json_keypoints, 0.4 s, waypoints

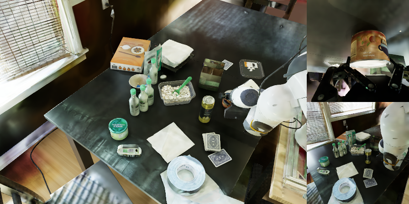R 372 -150 58, 20 -68 -70, 95 32 -4, 84. Camera 356 819 955, 30 -61 -73, -90 -44 0
{"arm": {"points": [348.0, -68.4, 142.1, 322.8, -167.2, 60.2, 421.2, -133.7, 55.6]}}

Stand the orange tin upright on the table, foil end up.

{"arm": {"points": [348.8, -73.0, 132.6, 346.3, -165.2, 49.5, 407.0, -144.2, 49.0]}}
